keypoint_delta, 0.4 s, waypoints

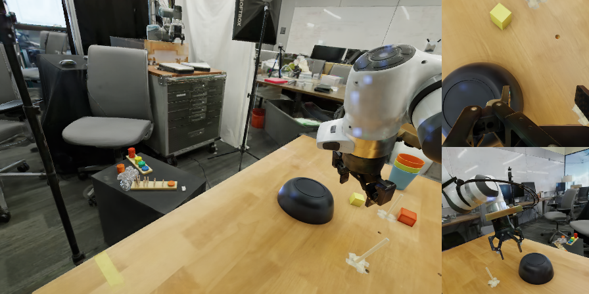R 363 306 423, 38 89 26, 35 12 -93, 72. Camera 440, 4 45 89, 100 -9 0

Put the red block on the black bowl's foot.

R650469524475517486393528468
